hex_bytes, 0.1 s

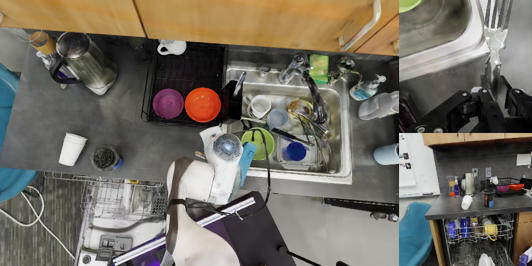R 52 907 87, -3 100 0, -40 -1 -91, 17. Camera 1123, 0 98 21, 100 0 0

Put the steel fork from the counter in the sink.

92875A8537FC8047DFFFE
